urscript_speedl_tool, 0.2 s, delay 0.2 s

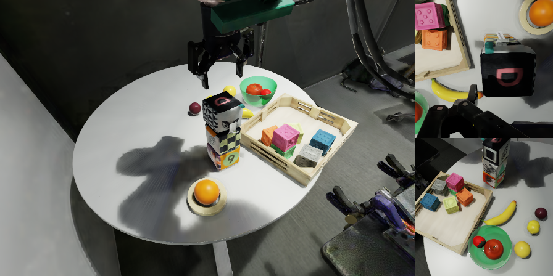R 15 253 426, -1 100 1, -88 0 -47, 88. Camera 547, -6 72 70, 100 9 0

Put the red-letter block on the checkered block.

speedl(in_tool([-0.002, 0.001, 0.002, 0.00, 0.00, 0.00]), a=5)
rq_move(0)
